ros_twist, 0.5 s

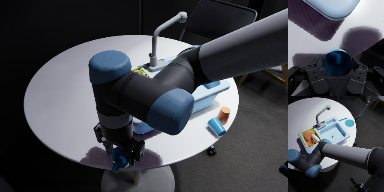R 585 328 36, 0 0 -100, -91 -42 0, 63. Camera 314 459 507, 60 -46 -65, -61 -79 1

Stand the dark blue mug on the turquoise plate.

twist: {linear: {x: 0.000, y: 0.000, z: -0.001}, angular: {x: 0.00, y: 0.00, z: -0.01}}
gripper: {position: 0.014}
